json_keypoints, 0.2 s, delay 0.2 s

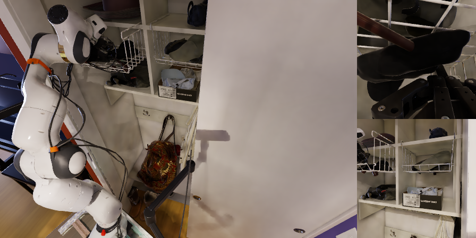R 465 316 257, 68 40 -61, -51 86 0, 1. Camera -68 -495 575, 62 42 -66, 57 -82 0
{"arm": {"points": [383.5, 267.7, 330.4, 470.3, 307.2, 256.9, 459.9, 324.9, 257.0]}}

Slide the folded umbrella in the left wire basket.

{"arm": {"points": [358.2, 217.8, 319.6, 449.3, 245.3, 245.8, 441.3, 264.1, 245.7]}}
